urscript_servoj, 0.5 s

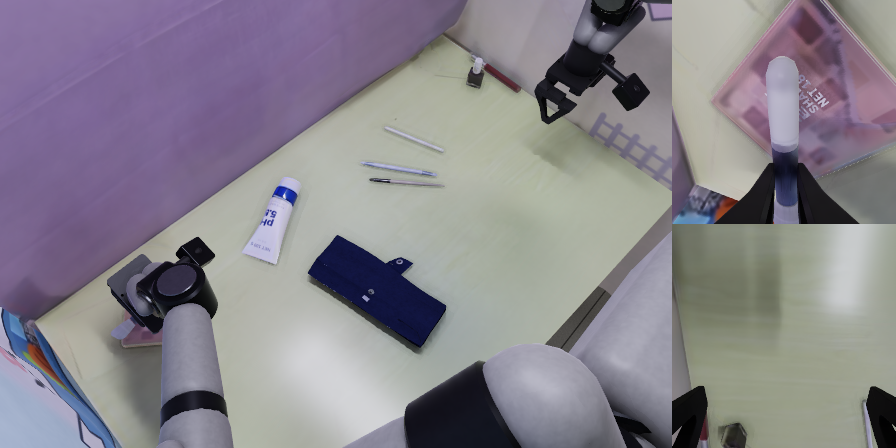R joints -64 83 -76 -91 -96 -59 6, 288 -457 153, 0 0 -100, 0 100 0, 88. L joints -40 43 -52 -89 -30 34 -54, 548 262 62, 32 12 -94, -95 -1 -33, 13. Camera 103 303 889, 35 -37 -86, -72 -69 0
servoj([-1.1090, 1.4570, -1.3338, -1.5854, -1.6818, -1.0264, 0.1088]) # right
rq_move(5) # right
servoj([-0.6935, 0.7560, -0.9055, -1.5503, -0.5236, 0.5981, -0.9434]) # left
rq_move(220) # left

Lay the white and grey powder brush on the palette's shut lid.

rq_move(0) # right
servoj([-0.6944, 0.7490, -0.9013, -1.5565, -0.5228, 0.5938, -0.9355]) # left
rq_move(237) # left
